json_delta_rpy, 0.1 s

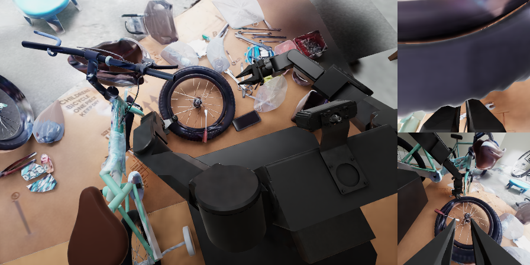R 443 -64 319, 5 96 -29, 99 -1 17, 27. L 426 333 23, 4 -8 -100, -98 -21 -3, 6. Camera 36 256 1075, 29 -10 -95, -31 -95 0

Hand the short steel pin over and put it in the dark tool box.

{"left": {"position": {"x": -5.1, "y": 1.4, "z": 13.8}, "rotation": {"roll": -1.9, "pitch": 0.1, "yaw": -1.2}, "grip": 0.00}}
